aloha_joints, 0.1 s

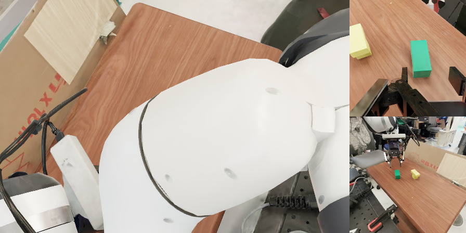R joints 24 60 3 -76 -29 92 -19, 531 136 50, -37 -66 -65, -86 51 -2, 61. Camera 356 350 863, 20 -41 -89, -90 -44 0
[0.417, 1.039, 0.053, -1.326, -0.501, 1.604, -0.336, 0.69]

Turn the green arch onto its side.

[0.430, 1.074, 0.048, -1.289, -0.528, 1.567, -0.385, 0.70]
